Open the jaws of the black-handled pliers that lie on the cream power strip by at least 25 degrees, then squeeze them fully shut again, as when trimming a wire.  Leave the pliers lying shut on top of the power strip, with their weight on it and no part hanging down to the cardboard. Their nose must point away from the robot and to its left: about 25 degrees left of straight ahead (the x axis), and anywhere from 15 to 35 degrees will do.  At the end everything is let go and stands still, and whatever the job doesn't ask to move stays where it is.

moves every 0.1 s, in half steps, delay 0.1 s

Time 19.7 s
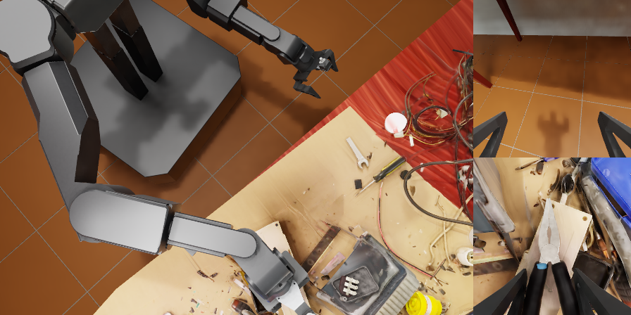C578 R529710222532590470425504433050e441662260 L573779367574554460446513417099e479755438

R502494499
R502494499
R502494499
R502494499
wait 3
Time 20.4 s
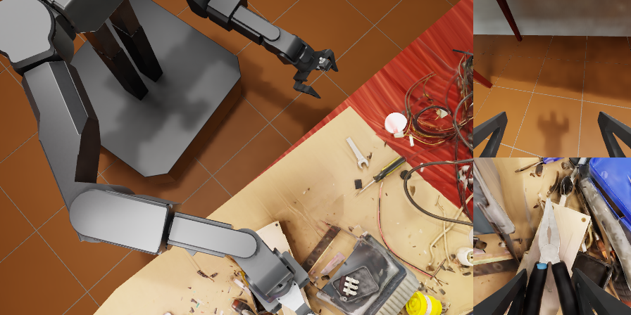C578 R529709222532590469425504434050e441662260 L573779367574554460446513417099e479755438

hold
R500504500
R500510500
R500518500
R498524501
R497524502
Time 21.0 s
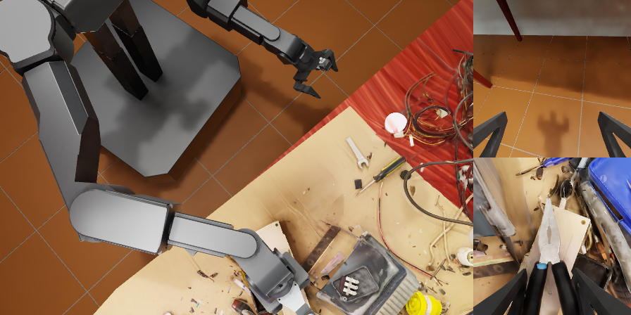C578 R529709221533589468425504434050e441662260 L573779367574554460446513417099e479755438

R497524502
R497520502
R497516502
R498514504
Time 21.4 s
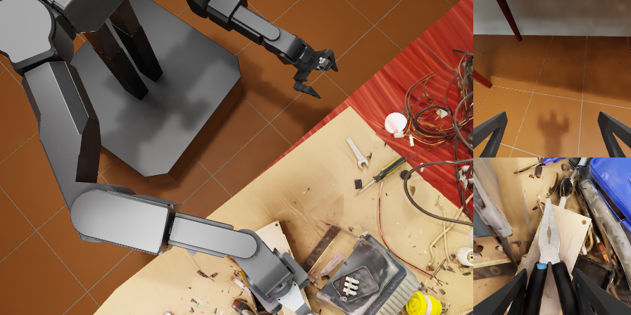C578 R529711221532589468425504434050e441663260 L573779367574554460446513417099e479755438

R498514504
R498512504
R498510504
R500504503
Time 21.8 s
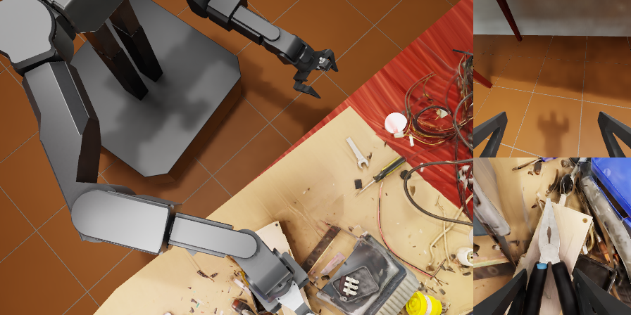C578 R529712221532589469425503434050e441663260 L573779367574554460446513417099e479755438

hold
hold
R501500502502500499525
R501498502502500499525
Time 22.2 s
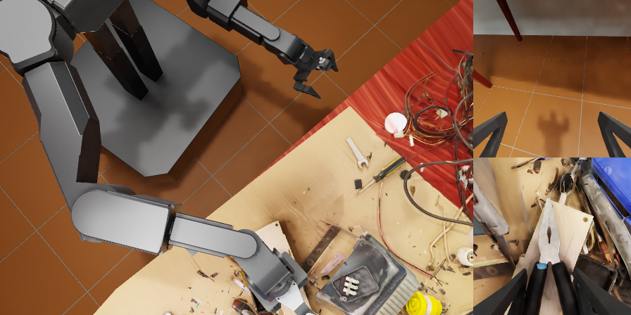C578 R529712222532589469425503434054e441664260 L573779367574554460446513417099e479755438

R500494500500500500516
R498490501
R500472500
R499460498
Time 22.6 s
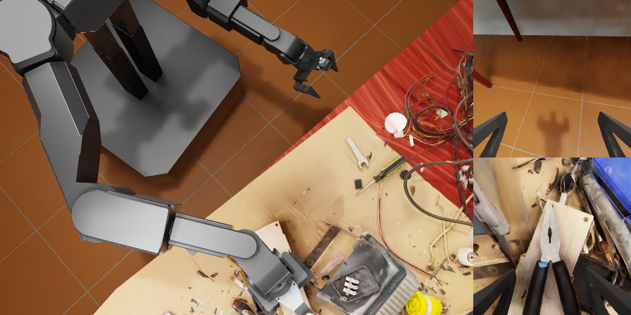C578 R529712222532590469425504434074e441663260 L573779367574554460446513417099e479755438

R490458510498500501500
R479472522
R480490527496494505500
R471496511496498505500
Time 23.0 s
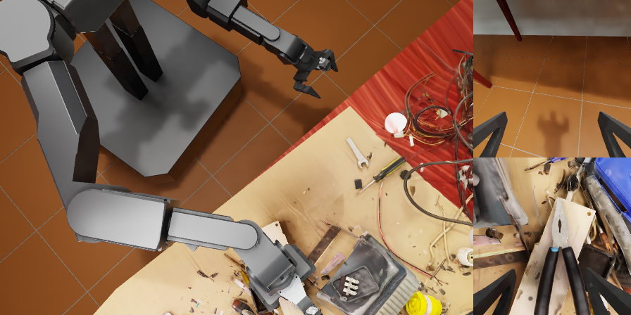C578 R529706227531590470426504433074e440661260 L573779367574554460446513417099e479755438

R471498503
R475494506
R478496503
R480498502
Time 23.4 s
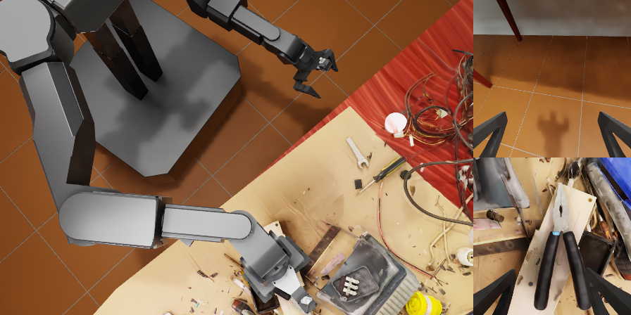C578 R526706230530590470426503433074e437661258 L573779367574554460446513417099e479755438

R478498501498500504500
R476500500e482484495
R479496495e485482496
R481492491
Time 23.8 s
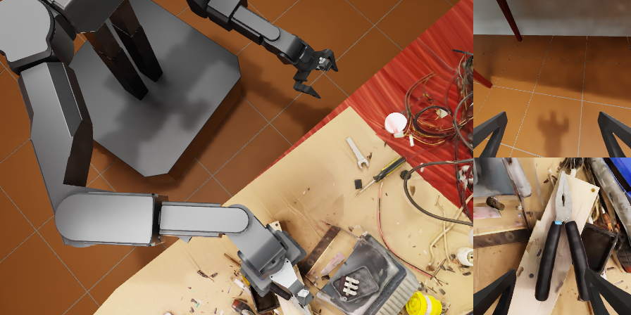C578 R524707233529591470427501432074e436660258 L573779367574554460446513417099e479755438

R488492489
R488498489
R488498489
R486498488
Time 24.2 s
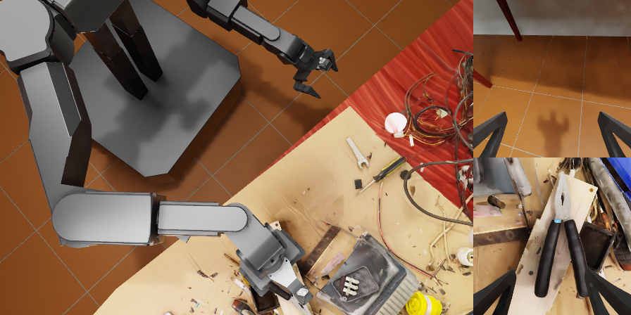C578 R524706233529591470427501432074e435659258 L573779367574554460446513417099e479755438

R489496491
R495496496
hold
hold
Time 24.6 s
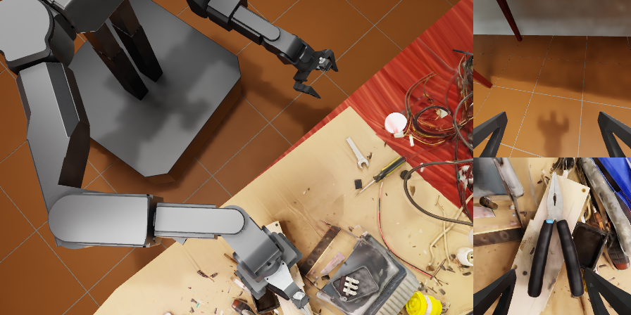C578 R522706231529591469426501433074e434658257 L573779367574554460446513417099e479755438

hold
hold
R500500500500500500460
R500502500498500501460
R499502498498500501460
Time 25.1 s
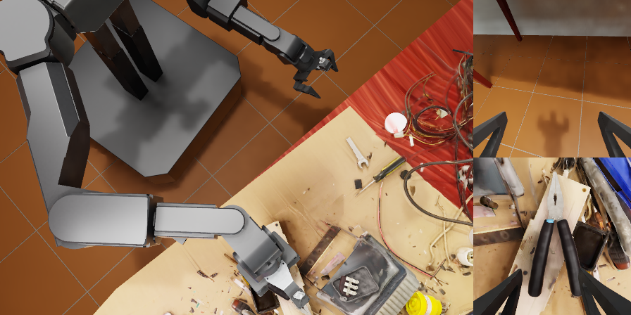C578 R522706231529591469426500433050e434658257 L573779367574554460446513417099e479755438

R498502497498500501461
R499506496498500501478
R498512494500500500495
R497518495
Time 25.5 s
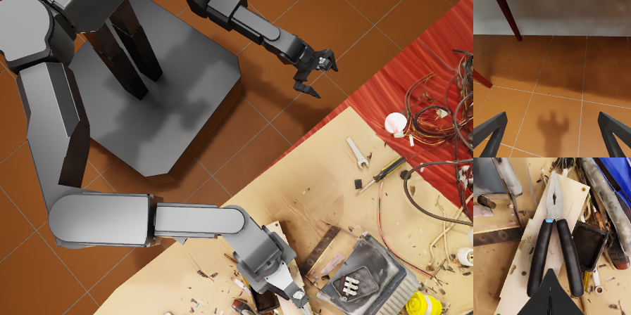C578 R522706231529590468426500433000e434659257 L573779367574554460446513417099e479755438

R497520495
R495522496
R496524498
R496524498
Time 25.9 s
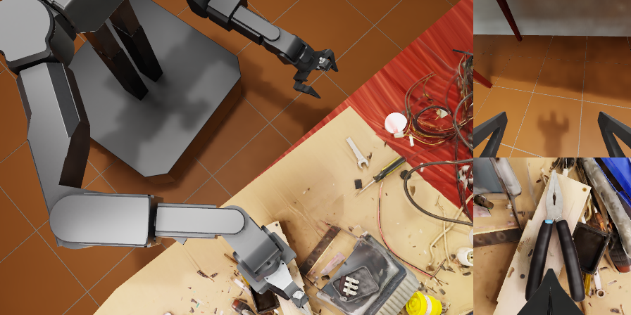C578 R522708231529590468426500433000e434659257 L573779367574554460446513417099e479755438

R496524498
R496524498
R496522498
R496520498
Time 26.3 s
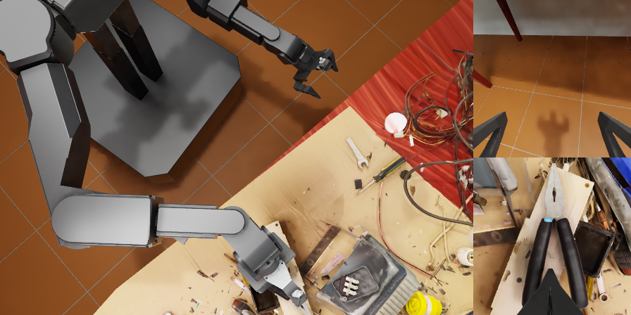C578 R522711231529590468426499433000e434661257 L573779367574554460446513417099e479755438

R496516498
R498510497
R498506497
R499508498
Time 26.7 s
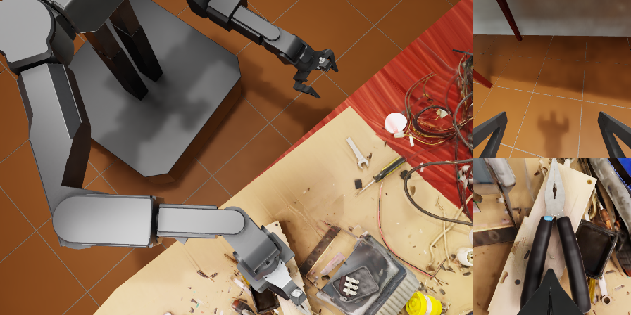C578 R522712231529590468426499432000e434662257 L573779367574554460446513417099e479755438

R499506498
R497506500
R497506500
R497504500
hold
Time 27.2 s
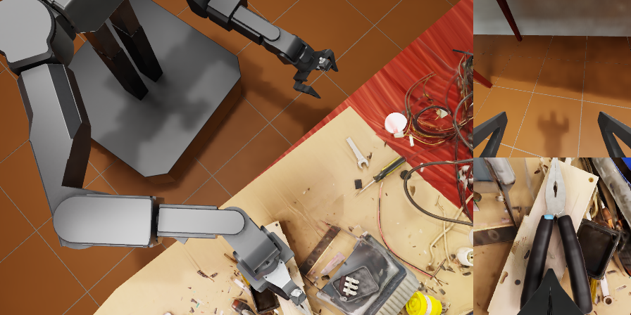C578 R522713231529590468426500432000e434662257 L573779367574554460446513417099e479755438

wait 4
R500500500500500500540
R500500500500500500540
R500500500500500500540
R501502502500500500525
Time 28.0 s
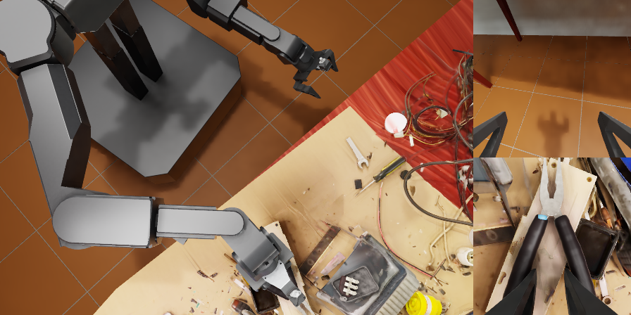C578 R522713231529590468426500433036e434662257 L573779367574554460446513417099e479755438

R501500502500500500512
R501500502500500500505
hold
hold
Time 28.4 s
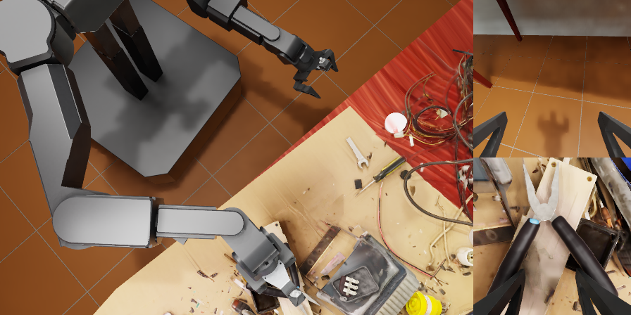C578 R522713231529590468426500433054e434662257 L573779367574554460446513417099e479755438

hold
R503478500
R503456500498498501500
R515456487497494500500
R527460476495490496500
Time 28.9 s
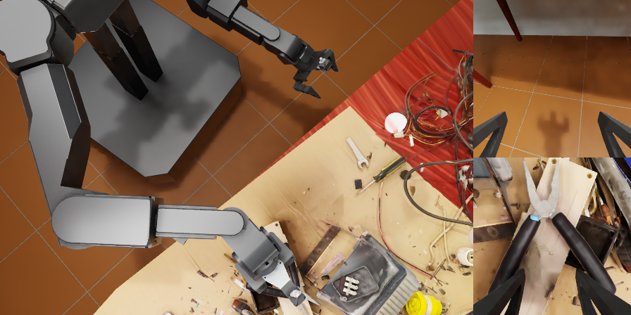C578 R522711231528591470427500431054e434661257 L573779367574554460446513417099e479755438

R518482470
R522490482500498500500
R526490492
R523488491499498498500
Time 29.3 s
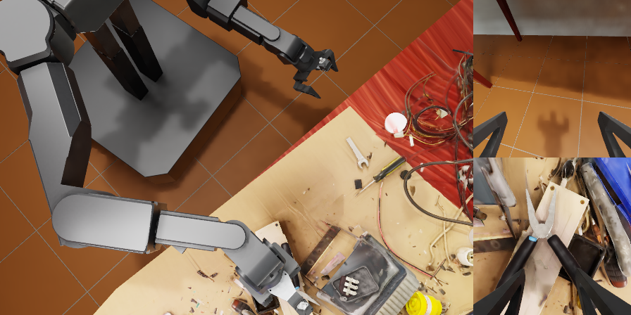C578 R524708226529591470430500429054e436659258 L573779367574554460446513417099e479755438

R520486491
R519486492497498500500
R523484494
R523482494499496498500
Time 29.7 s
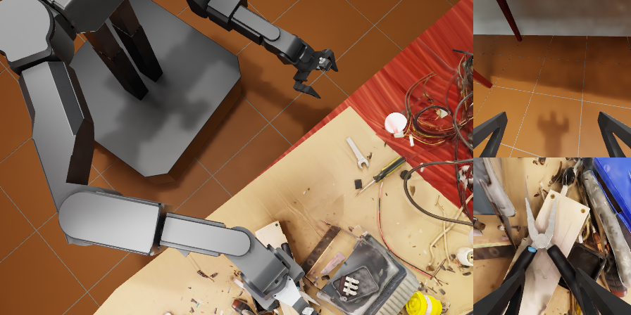C578 R526709224529591471430499428054e438659259 L573779367574554460446513417099e479755438

R518484497
R509486499
R510486503
R510486503
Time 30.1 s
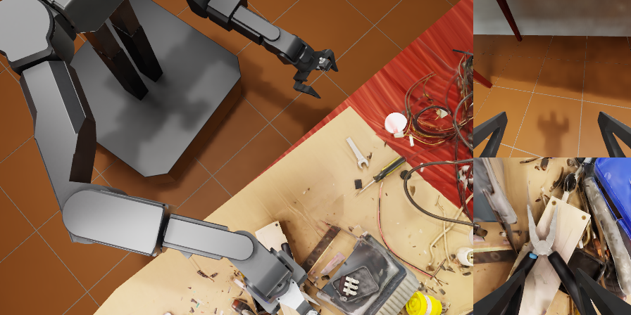C578 R527708223530591471431500427054e439659259 L573779367574554460446513417099e479755438

R511486505
R510486503
R508488504
R505494504
R502498503
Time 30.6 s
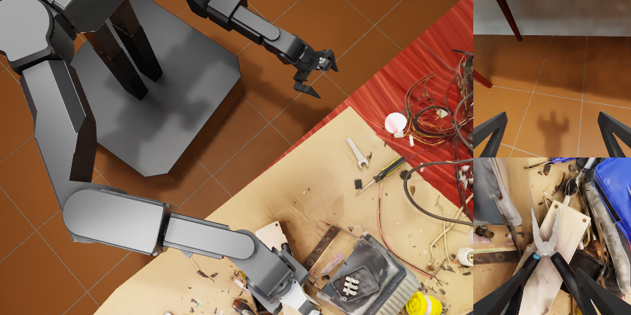C578 R528707223531591471431500427054e440658260 L573779367574554460446513417099e479755438

hold
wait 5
R502502503498502501540
R505504507498502501540
R507510510500500500532
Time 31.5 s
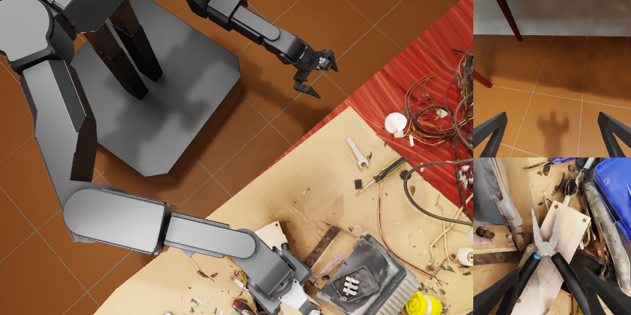C578 R528707223530591470431499428078e440658260 L573779367574554460446513417099e479755438

R505514507499502498512
R500518503
R500520507
R499524506
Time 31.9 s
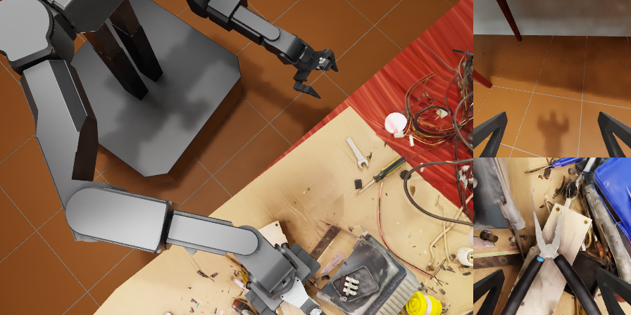C578 R529707223531590469430499429099e441658260 L573779367574554460446513417099e479755438

R498526504
R498524504
R498524504
R498526504
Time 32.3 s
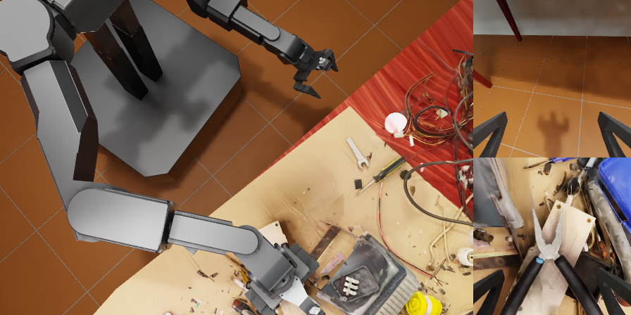C578 R529709223531590469430499429099e441660260 L573779367574554460446513417099e479755438

R498524504
R498522504
R498516504
R500510503
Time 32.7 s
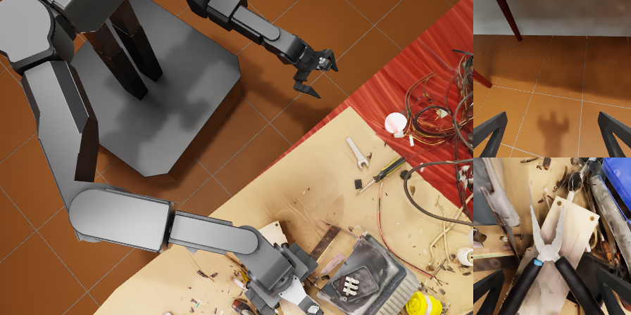C578 R529712223530590469430499429099e441661260 L573779367574554460446513417099e479755438

R500510503
R500510503
R500508503
hold
hold
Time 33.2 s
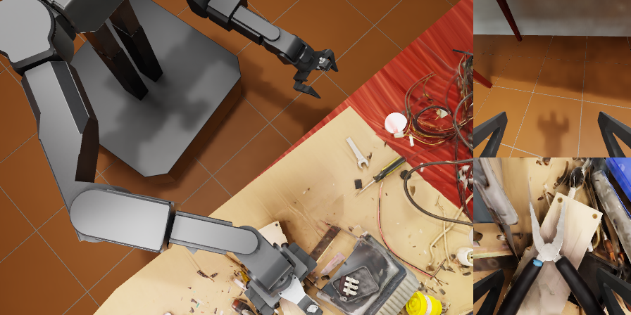C578 R529713224530590469430499429099e441662260 L573779367574554460446513417099e479755438

hold
R501500502500500500495
R500500500500498500495
R501500502501498502492
R497500500500500500492
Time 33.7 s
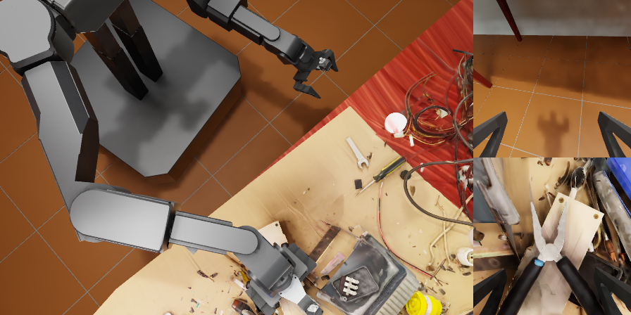C578 R529713224531590469430499429093e441662260 L573779367574554460446513417099e479755438

R499500498500500500492
R499500498500500500492
R499500498500500500492
R497500500501500502492
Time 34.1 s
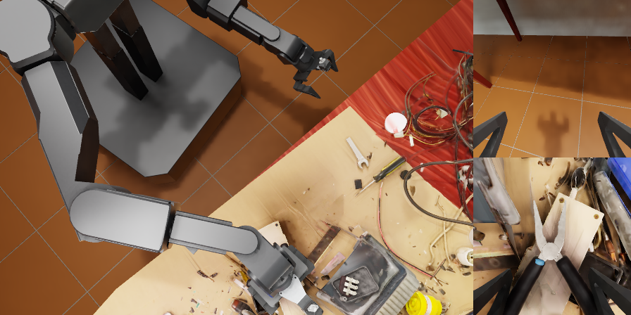C578 R529713224531590469430500429080e441662260 L573779367574554460446513417099e479755438

R499500498498500501492
R499500498498502501492
R499500498500500500492
R500500500500500500492
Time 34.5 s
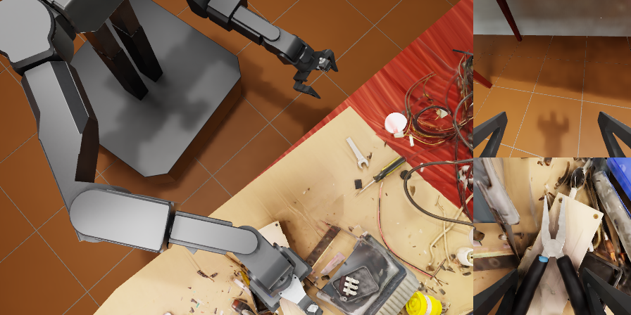C578 R529713224531590469430500429068e441662260 L573779367574554460446513417099e479755438

R499500498500500500492
R499500498500500500492
R499500498500502500492
R499500498500502500492
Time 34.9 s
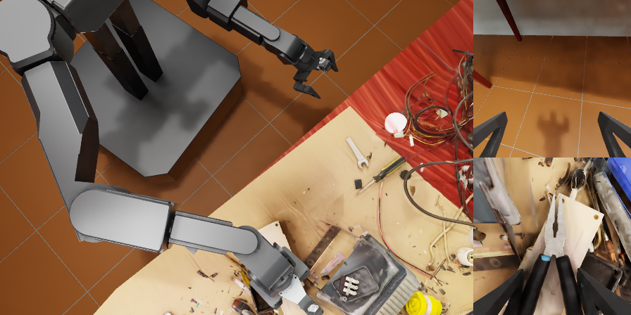C578 R529713224531590469430500428055e441662260 L573779367574554460446513417099e479755438

R500500500500500500492
R500500500500500500492
R500500500500500500495
R500500500500500500495
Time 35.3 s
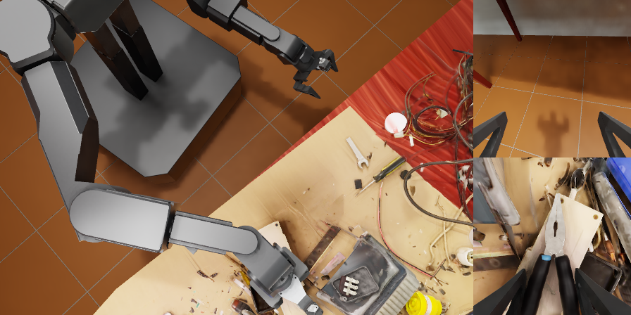C578 R529713224531590469430500429052e441662260 L573779367574554460446513417099e479755438

R500500500500500500506
hold
hold
hold
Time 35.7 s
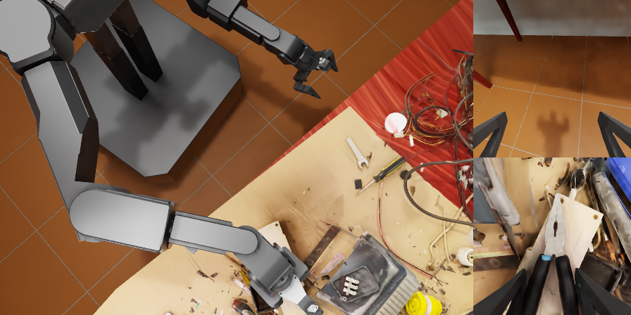C578 R529713224531590469430500429052e441662260 L573779367574554460446513417099e479755438

R500490500
R500480500
R502478496500492500500
R506480491500482500500
R505480482499480498500
R502480474499482498500
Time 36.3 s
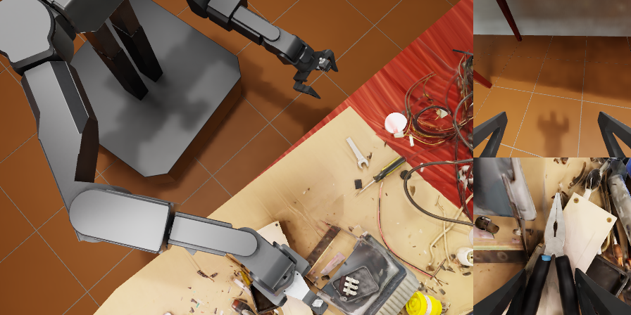C578 R531713226533591474439499421052e441661260 L573779367574554460446513417099e479755438

R502480474499478498500
R502480474498476497500
R497486475498490497500
R495492479
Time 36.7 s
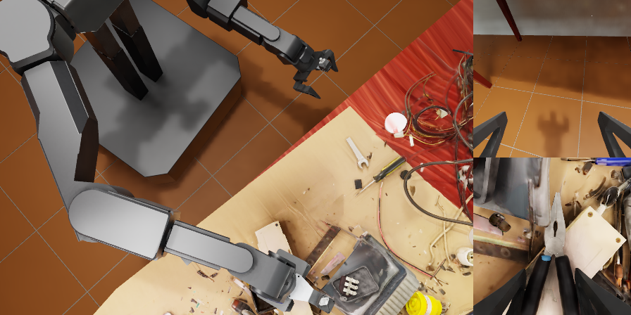C578 R532713225537591480455499411052e441661260 L573779367574554460446513417099e479755438

R495496486
R496500488
R498502490
R495498489
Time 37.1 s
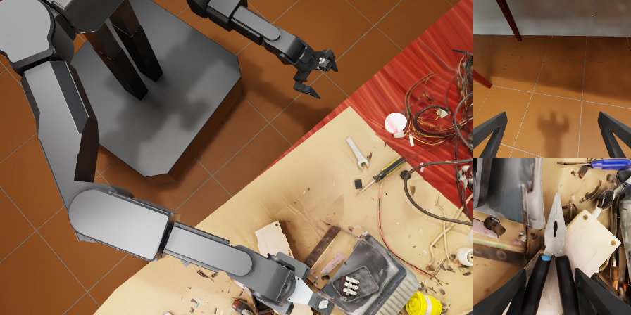C578 R532713223537590480454499411052e441661260 L573779367574554460446513417099e479755438

R493498490
R494498492
R495498493
R495498493
R498498494
R499498496
R498498497
R497498495
hold
R499498498500500500523
R499498498500500500523
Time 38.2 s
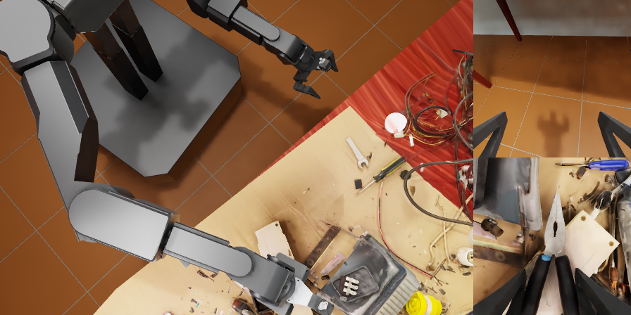C578 R532713223538590479454499411056e441661260 L573779367574554460446513417099e479755438

R499492498500500500515
R500488500
R500462500
R500440500
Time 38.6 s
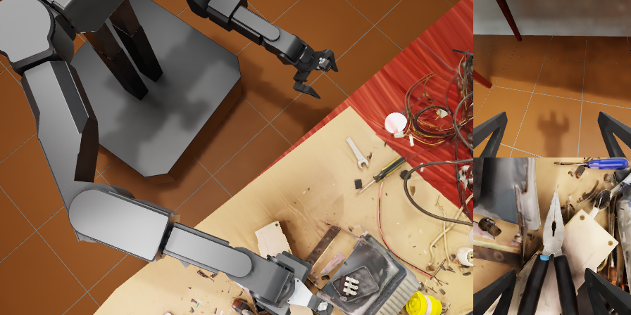C578 R532713223537591480454499411074e441660260 L573779367574554460446513417099e479755438

R492406506
R479396512
R465410520
R461426528
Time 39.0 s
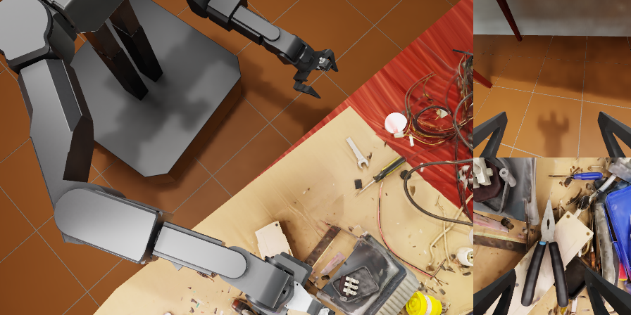C578 R528698223536591479452498412074e437654259 L573779367574554460446513417099e479755438

R478456525
R497476517499494496500
R505490514
R502492510
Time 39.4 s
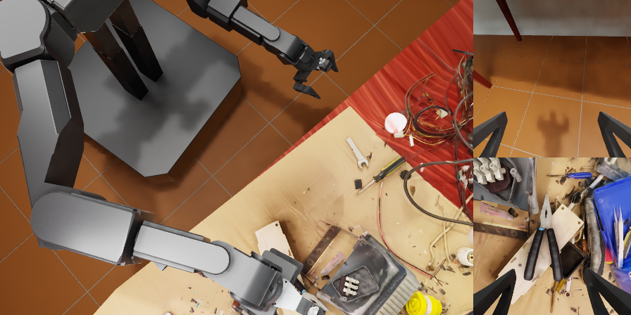C578 R524692225536591479452498412074e431651257 L573779367574554460446513417099e479755438

R503492508
R502492506
R501494504
R498494501
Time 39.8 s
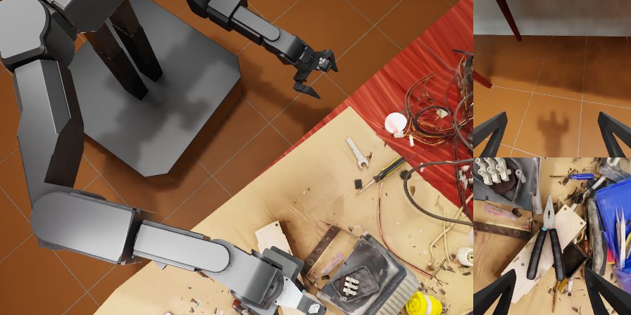C578 R524691226537591479453499412074e431651257 L573779367574554460446513417099e479755438

R499496498
hold
hold
hold
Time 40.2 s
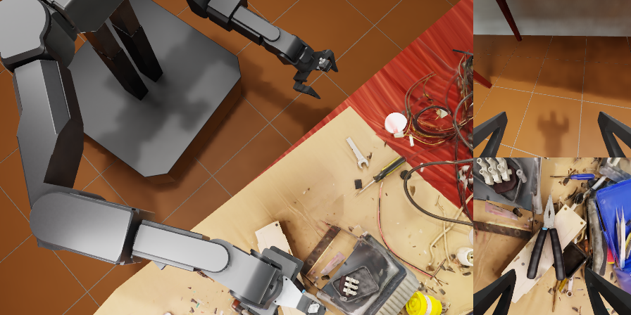C578 R524691226537590479453499412074e430651257 L573779367574554460446513417099e479755438

hold
hold
hold
hold
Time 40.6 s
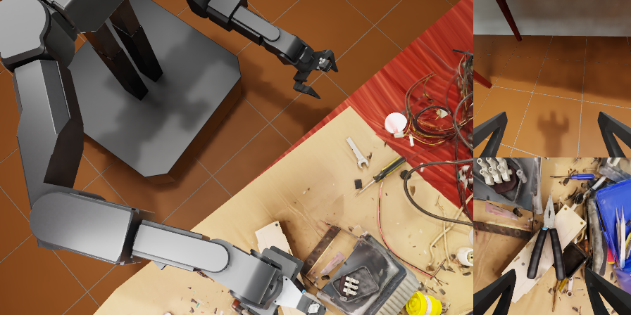C578 R524691226537590479453499412074e430651257 L573779367574554460446513417099e479755438

hold
hold
hold
hold
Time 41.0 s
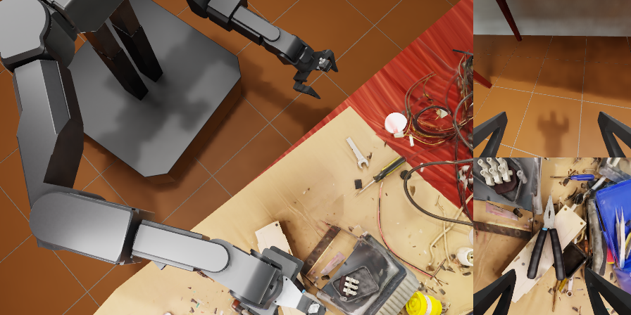C578 R524691226537590479453499412074e430651257 L573779367574554460446513417099e479755438

hold
hold
hold
hold
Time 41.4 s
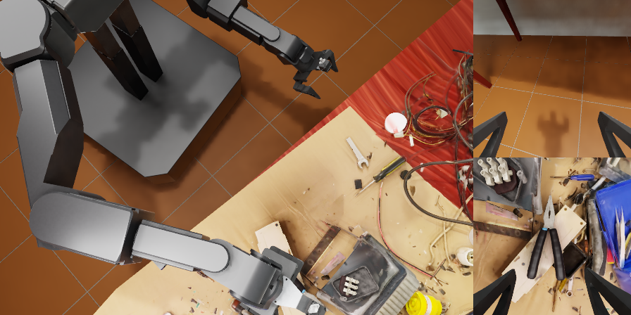C578 R524691226537590479453499412074e430651257 L573779367574554460446513417099e479755438

done
